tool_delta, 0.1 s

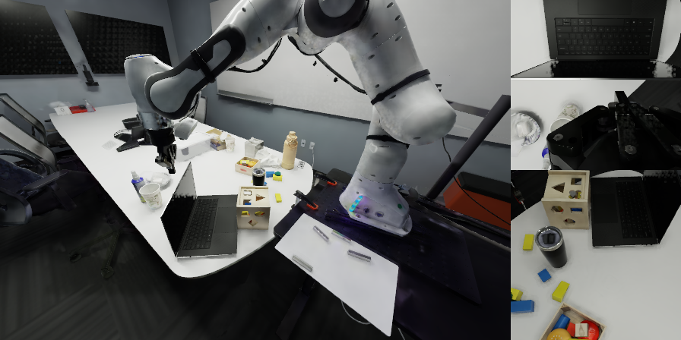R -301 332 503, -2 100 1, 7 1 -100, 0. Camera 628, 1 54 84, 100 -2 0

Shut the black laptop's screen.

R465500548499500500500
